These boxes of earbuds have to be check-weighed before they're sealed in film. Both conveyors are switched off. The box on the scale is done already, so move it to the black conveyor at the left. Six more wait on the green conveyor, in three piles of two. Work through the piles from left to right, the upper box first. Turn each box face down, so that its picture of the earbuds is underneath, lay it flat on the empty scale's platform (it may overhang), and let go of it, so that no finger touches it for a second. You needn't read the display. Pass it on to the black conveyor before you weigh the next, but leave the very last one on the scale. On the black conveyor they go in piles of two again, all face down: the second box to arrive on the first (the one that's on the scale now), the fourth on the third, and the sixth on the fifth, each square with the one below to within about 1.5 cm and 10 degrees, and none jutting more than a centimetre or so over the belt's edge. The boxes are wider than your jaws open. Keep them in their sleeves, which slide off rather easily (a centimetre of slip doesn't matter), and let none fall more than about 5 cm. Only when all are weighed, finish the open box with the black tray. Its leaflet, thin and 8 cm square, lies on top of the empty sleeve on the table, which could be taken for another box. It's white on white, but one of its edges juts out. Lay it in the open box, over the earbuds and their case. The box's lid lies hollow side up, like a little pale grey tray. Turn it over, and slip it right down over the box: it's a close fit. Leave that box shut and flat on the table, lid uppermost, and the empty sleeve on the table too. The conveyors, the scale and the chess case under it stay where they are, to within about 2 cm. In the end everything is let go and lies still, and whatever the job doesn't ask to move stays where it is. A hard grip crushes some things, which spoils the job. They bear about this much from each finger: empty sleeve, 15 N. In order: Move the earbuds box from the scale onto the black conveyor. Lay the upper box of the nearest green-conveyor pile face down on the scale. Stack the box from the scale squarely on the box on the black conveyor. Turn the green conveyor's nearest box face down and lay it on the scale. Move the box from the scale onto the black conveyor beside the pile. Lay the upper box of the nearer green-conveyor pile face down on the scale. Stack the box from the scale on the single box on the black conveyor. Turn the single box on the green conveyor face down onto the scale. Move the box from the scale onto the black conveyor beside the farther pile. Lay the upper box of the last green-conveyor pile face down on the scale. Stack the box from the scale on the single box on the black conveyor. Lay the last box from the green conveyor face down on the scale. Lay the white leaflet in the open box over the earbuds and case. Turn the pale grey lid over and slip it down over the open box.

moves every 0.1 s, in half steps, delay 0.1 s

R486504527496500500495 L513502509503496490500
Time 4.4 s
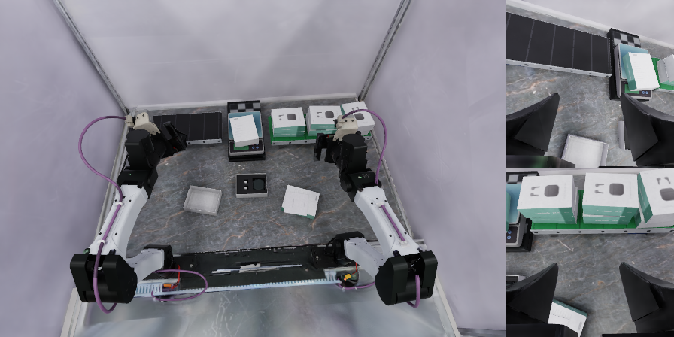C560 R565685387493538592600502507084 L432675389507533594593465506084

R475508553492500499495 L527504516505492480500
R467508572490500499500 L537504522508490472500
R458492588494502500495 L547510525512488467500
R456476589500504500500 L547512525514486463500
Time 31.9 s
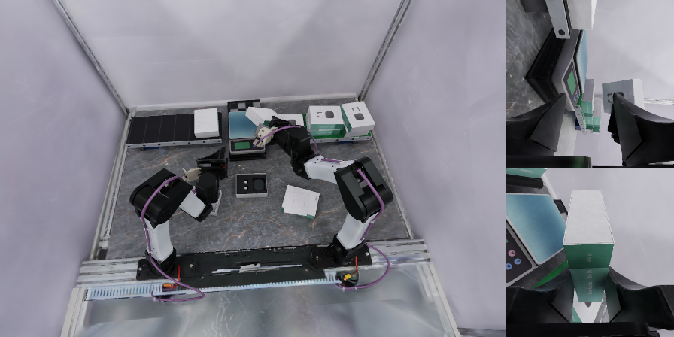C560 R514690418439510579538416540036 L471709395499509600500400509064

R419466513542450471490 L502494500
R417454511544448475490 L502494500
R424462505542450475490 L502494500
R434484502536450472490 L502494500
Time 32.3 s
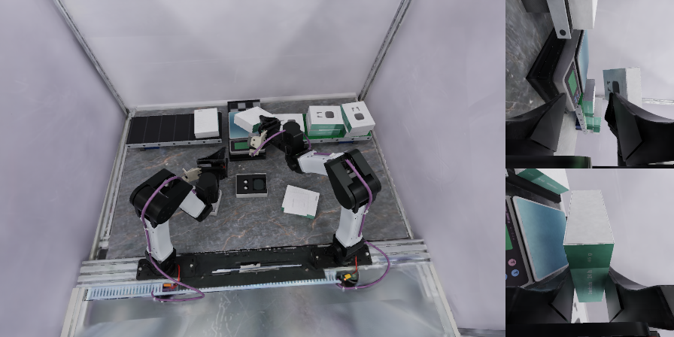C560 R501692420423511562511405530036 L471709395499509600500400509064

R446514497532454472490 L500494500
R456528495528458474490 L500494500
R466530492523464477490 L500496500
R475522490519468483490
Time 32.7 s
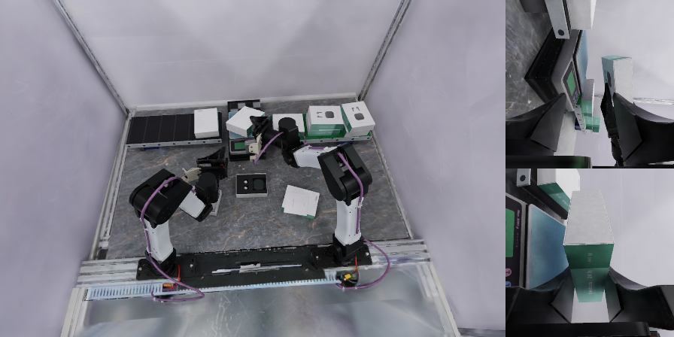C560 R496698421414516549494403522036 L471709395499509600500400509064

R482506493519474489490
R486496497516478493490
R490494497514482495490
R490494497512484497490
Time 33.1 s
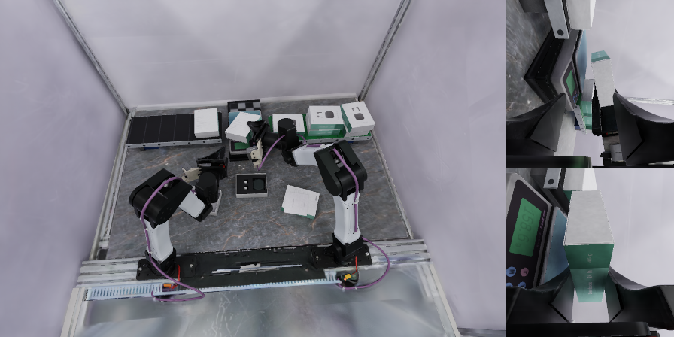C560 R494704420411521540484403515036 L471708395499509600500400509064

R490494497510486497490
R490494497510486499490
R492494499510488499490
R492490498508490499490
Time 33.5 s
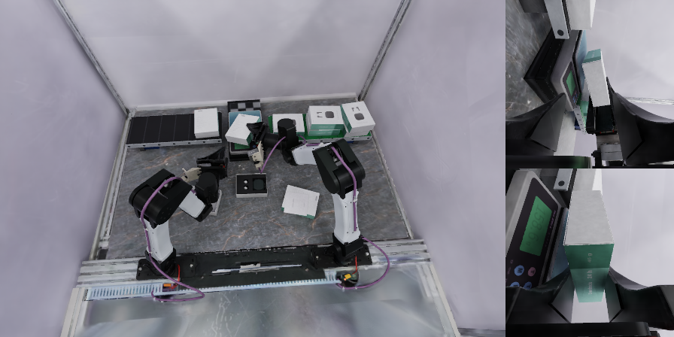C560 R494707420410523536480403511036 L471708395499509600500400509064

R494484498506492500490
R494478500506494502490
R494474500504494504490
R494474500504496504490
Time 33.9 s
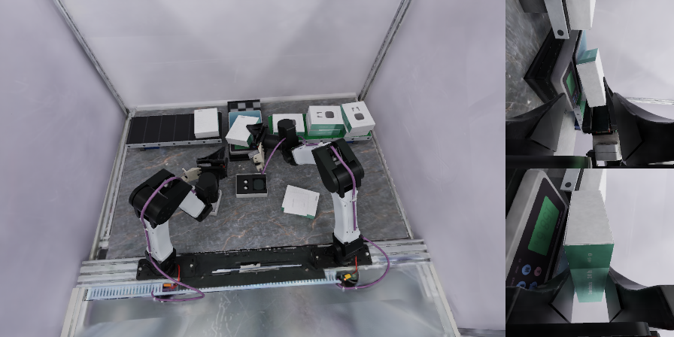C560 R494709420409524535477403509036 L471708395499509600500400509064

R494476500504496504490
R494478500502496504490
R496482500
R498486500
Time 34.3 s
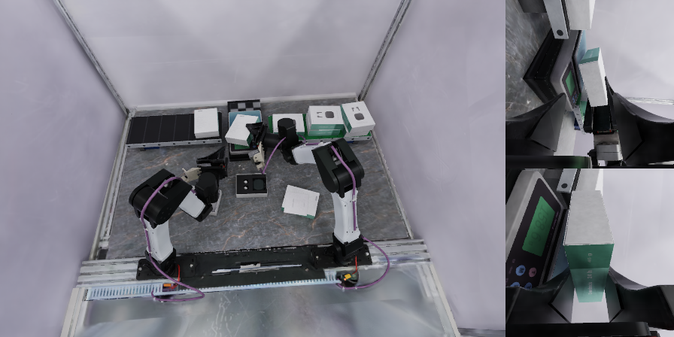C560 R493707420409523534478403508036 L471708395499509600499400509064

R500492500
R500494498
R502494500
R502494500
R500494500
R500494500
R500494500
R500494500
R500494500
R500494500
R500494500
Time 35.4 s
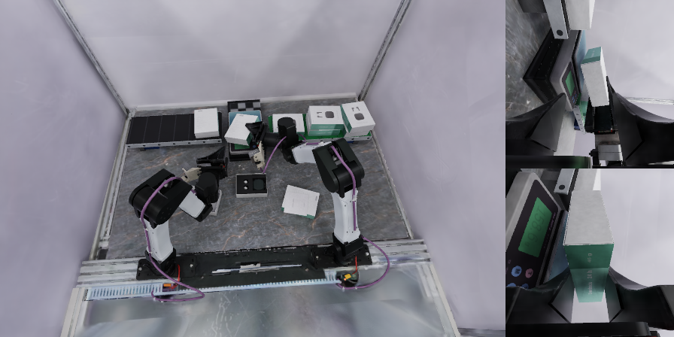C560 R493707420408523533479403508036 L471708395499509600499400509064

R500494500
R500494500
R500494500
R500494500
hold
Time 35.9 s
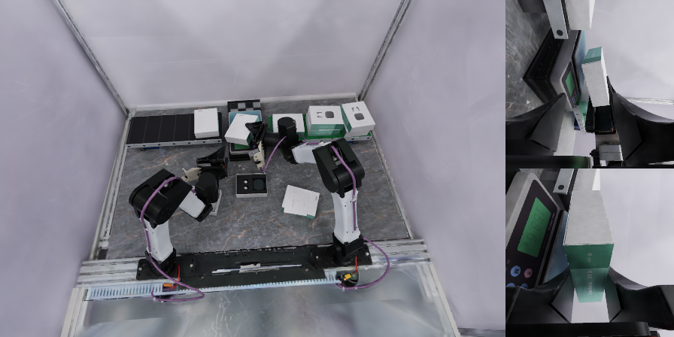C560 R493706420408522533479403508036 L471708395499509600499400509064

hold
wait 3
R502512500500500502490
R502522500502498504490 L502502500
R504530500
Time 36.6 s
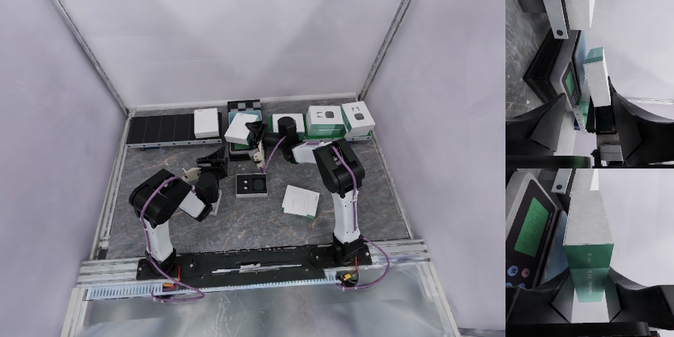C560 R493705420408522533480402507036 L471708395499509600499400509064

R506540500502496506490
R506548496
R504556494494496502490
R504558492492498499515
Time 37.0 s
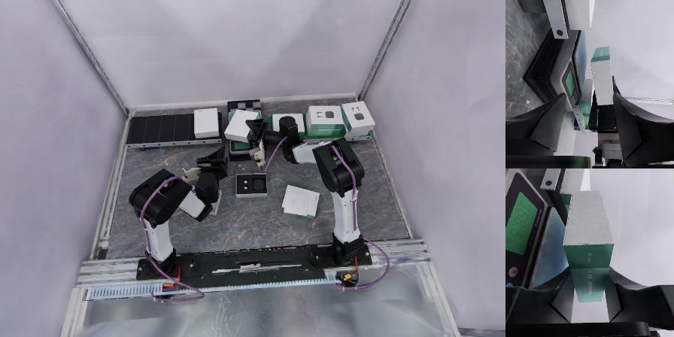C560 R493703421407517534483402503036 L471708395499509600499400509064

R503554490492498498515
R503556490492498498514
R503560490490498497500
R503562490488498495500
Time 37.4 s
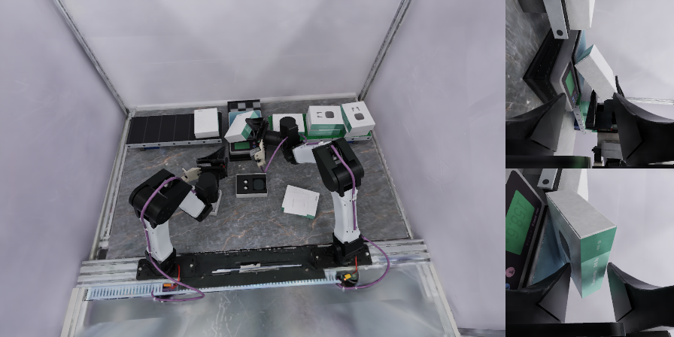C560 R493703421407515534484401501050 L471708395499509600499400509064

R503554490488498495500
R500530494492498498500
R498504496
R498494500
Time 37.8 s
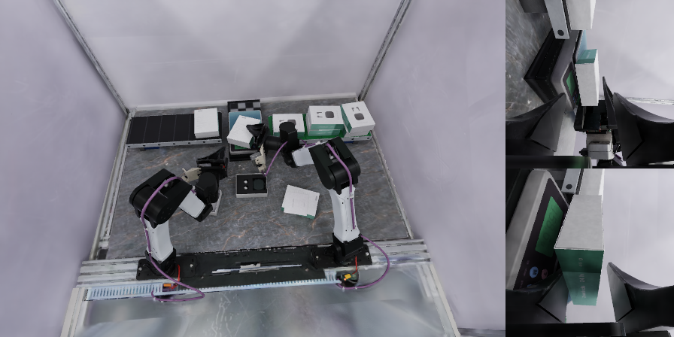C560 R494711420407519532482402506049 L471709395499509600500400509064

R498494500
R498494500
R521494491498500494500
R543494483495500488500
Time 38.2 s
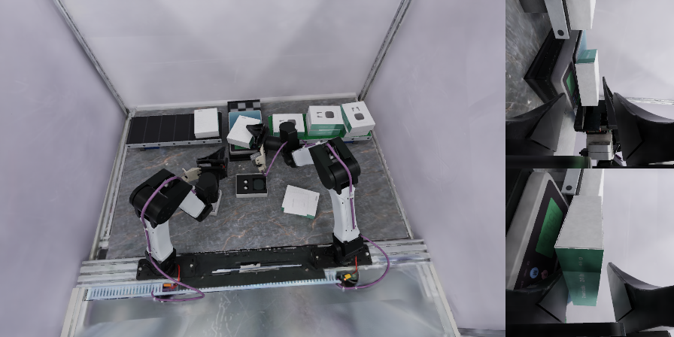C560 R494711420407519532482402506049 L471709395499509600499400509064

R564494476493500484500
R578490475493502480500
R565486486489514489500
R545482491484522501500
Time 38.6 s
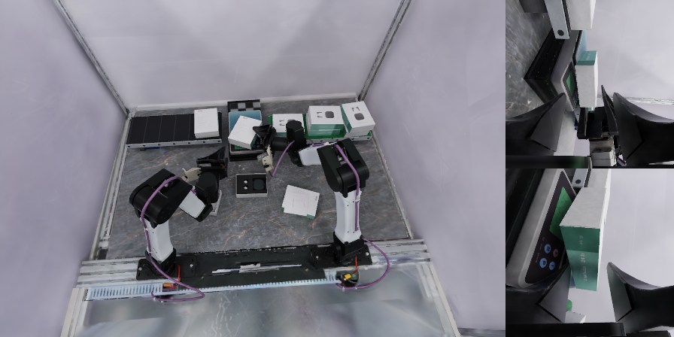C560 R503710417409526532477403512049 L471709395499509600499400509064

R528480496477532513500
R528482506471540518500
R527474514471546522500
R527464518474548524500
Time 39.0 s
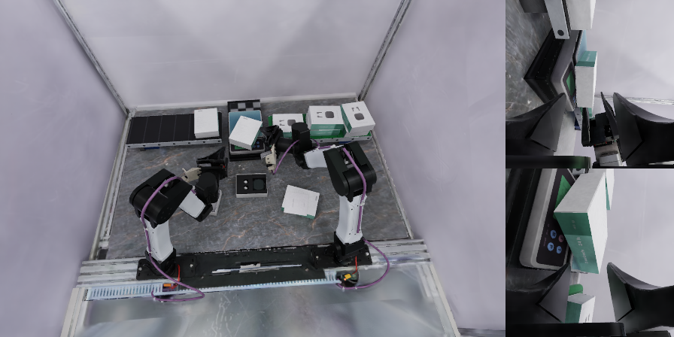C560 R508711417413526541485405528049 L471709395499509600499400509064

R523458515474550526500
R523458513474550528500
R523462513476548527500 L530498506502508500500
R523464513478544525500 L560500510502514500500
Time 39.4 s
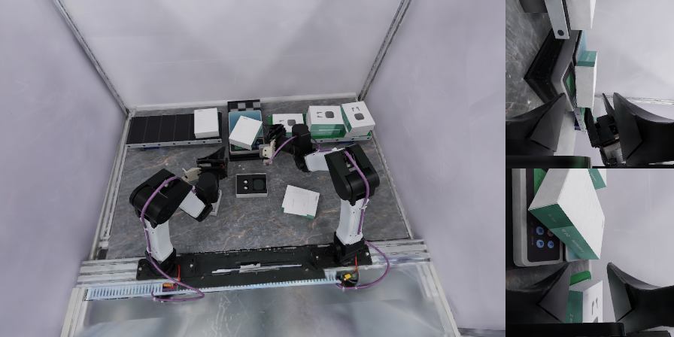C560 R510708418419524553500408540049 L471709395499509600499400509064

R521470511481540521500 L577498515502518500500
R521470509481538521500 L597494514502524498500
R522472507481538521500 L601496512500526500500
R522476505483536517500 L589504512498524502500
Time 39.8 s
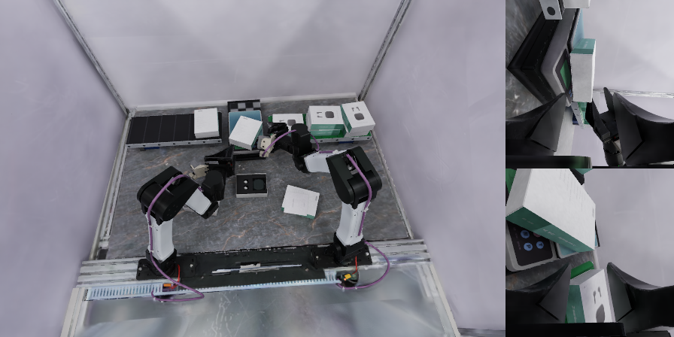C560 R513705420427522565518415549049 L482708398507506600498400506064

R524478504479540519500 L565512512498518504500
R528480504475542520500 L539516514498512504500
R530478506471546522505 L523516517498508504500
R532474508468548524505 L517512521500506504500
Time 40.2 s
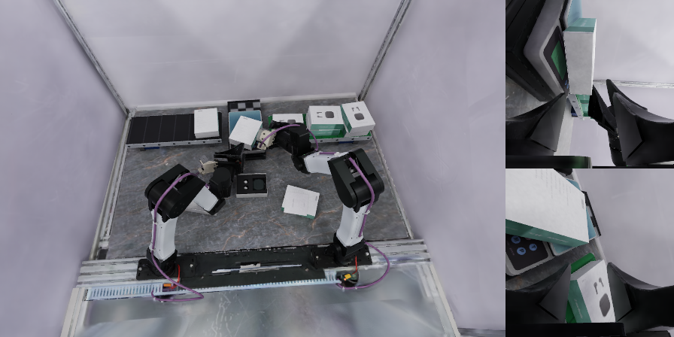C560 R516703421436523573533423554050 L489710400513507599499400507064

R531470510470550526505 L515506523
R529462514472552526500 L514506525
R529460514472552526500 L509504519
R529462514472552526500 L505500512
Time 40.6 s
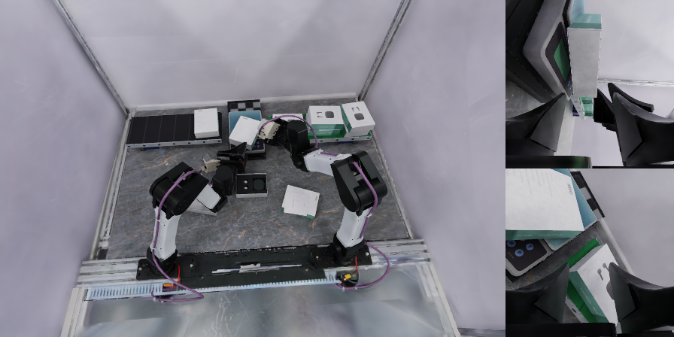C560 R519703422447529580550435557054 L491711402514507599498400507064

R529464512472552526500 L506500506
R529468510472552526500 L506498506
R530472508472552524500 L504498506
R530472508472552524500 L504498506
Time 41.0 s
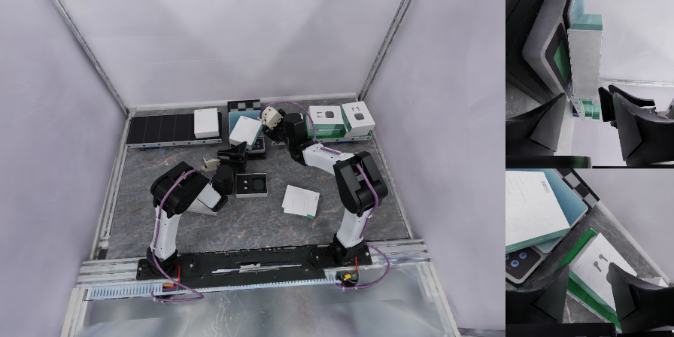C560 R523701424462536585571453552054 L491711403514506599498400507064

R531476510472550524500 L504500504
R531482512470550524500 L502502502
R539494520468550524500
R546510529467552522500
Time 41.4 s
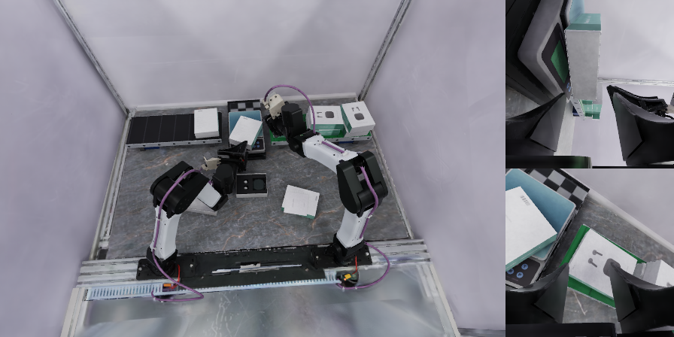C560 R525695427473542587586469541054 L491711403515507599500400507064

R550530535463552520500
R557542542461554518500
R557542542465550516500
R550536535469546514500
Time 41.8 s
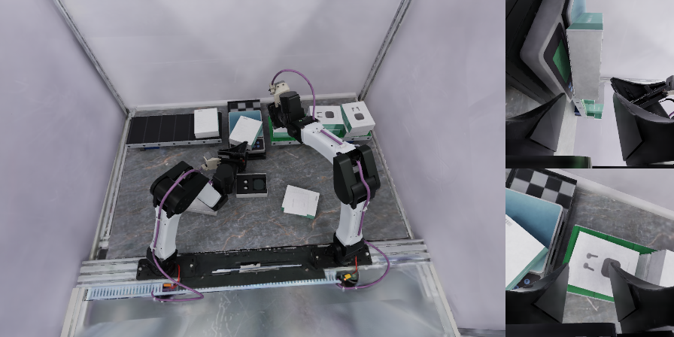C560 R529698434485554583595486527054 L491711403515507599501400507064

R543530525473538512500
R533520514482530507500
R531516510486526503505
R529514510488522501505
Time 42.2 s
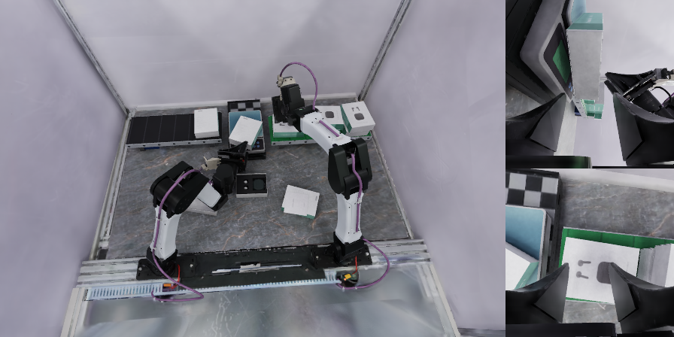C560 R532702437490561579599495516055 L491711403515507599501400507064

R529510516488522501500
R531510520490522501500
R531510518490522499500
R529512516490520499500
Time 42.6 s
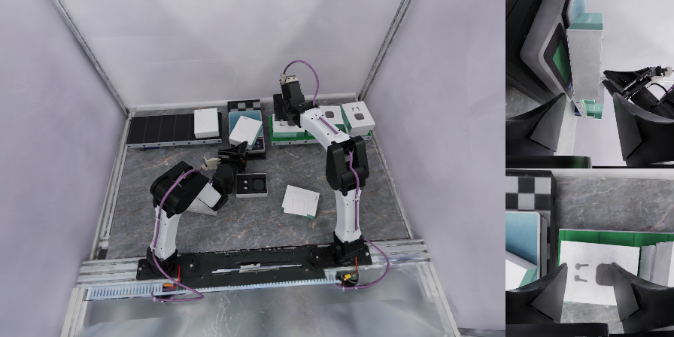C560 R533703439493565576600500509059 L491711403515507599501400507064

R525508512490518497500
R524506507494514496500
R524504504496512494500
R522502501498510494500
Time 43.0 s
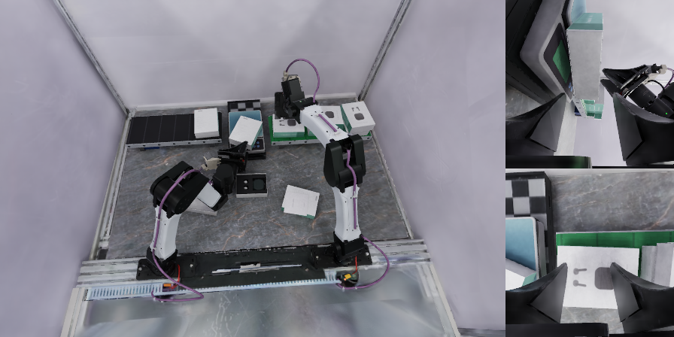C560 R534705441495567574600503505059 L491711403515507599501400507064

R522500503499508492500
R522500503499508492500
R520498505501508492500
R514500505500506494500
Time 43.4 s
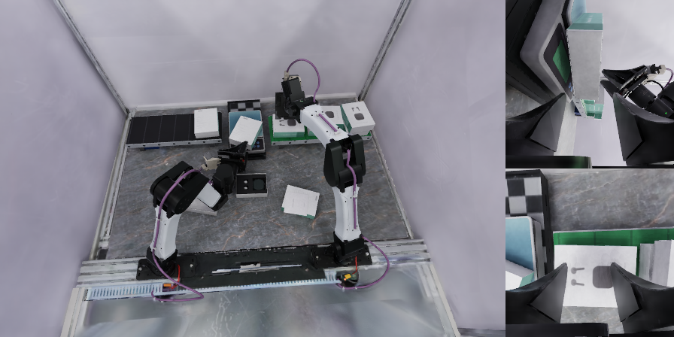C560 R536705441498568573600501502059 L491711403515507599501400507064

R508500502
hold
hold
hold
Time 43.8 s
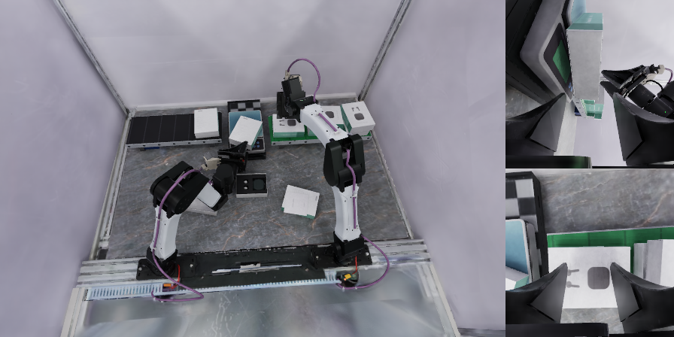C560 R537705441500568573600499500059 L491711403515507599501400507064

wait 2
R498506530 L502498506
R498512558 L503498514
R500512556 L503498512
R505528554498498500500 L505506514500502500500
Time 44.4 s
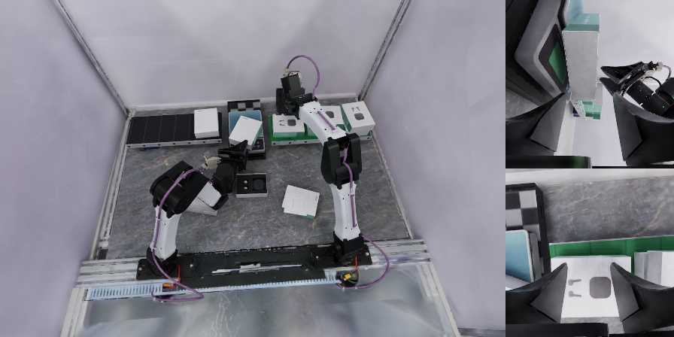C560 R537704447501566575600500499059 L491710404515506599499400506064

R503538550 L505516514
R495544542 L507518518
R493560522498494500500 L507518520
R495556478494492500500 L507516520498502502500
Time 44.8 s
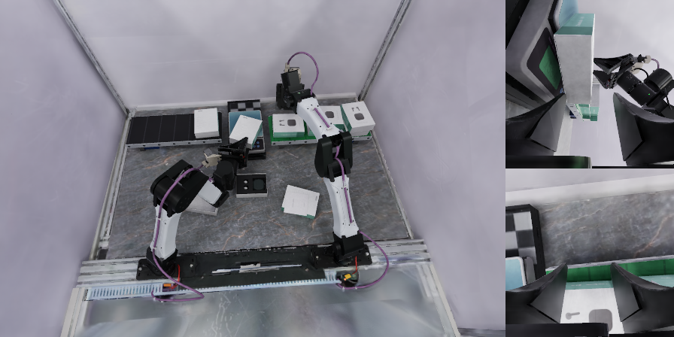C560 R538711456503567574600500497059 L492709407515504599498400505064

R490534461498488500500 L507516520
R487504449502486502500 L507516520
R486500431498486502500 L507516520500502502500
R485504421494486500500 L507514520
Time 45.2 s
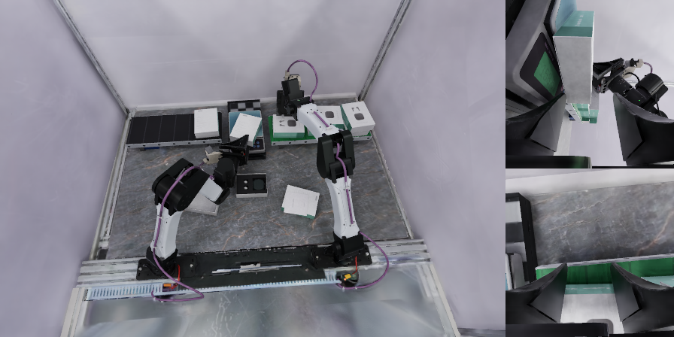C560 R539715453502565576600500498059 L493708410515504599498400504064

R485506417492486499500 L507514522
R485498419492486498500 L505514516
R483490421492486498500 L503514510
R481482423492486498500 L502516504
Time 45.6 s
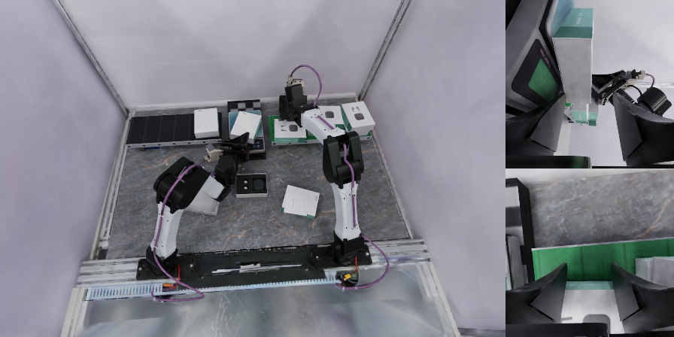C560 R540714445501565576600500499059 L493708412515503599498400503064

R480474429492486498500 L502516502
R480476441494488500500 L502516502
R481472453494488500500 L502516502
R482470461494490500500 L502514502
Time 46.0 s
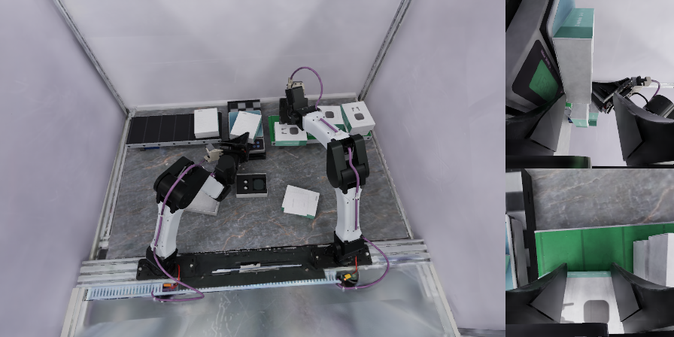C560 R540711439500566575600500501059 L493709413516503599498400504064

R482468465496490500500 L502514500
R482464467496490500500 L502514500
R482460467498490500500 L502512498
R482456471498490500500 L502512498
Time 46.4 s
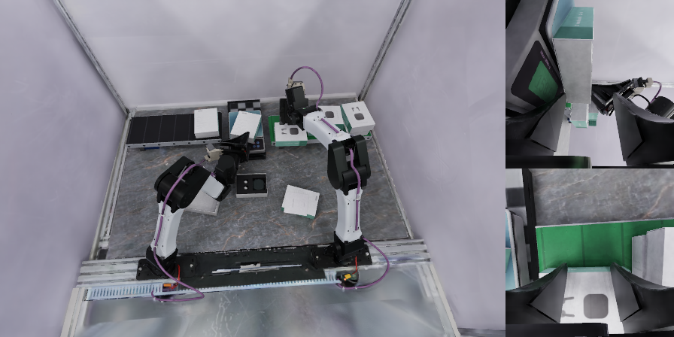C560 R540710438500567574600499501059 L493709413516502599497400503064

R482454473500490502500 L500512498
R482452475500490502500 L500512498
R479454479502490502500 L500512498
R479456481502492502500 L500512498
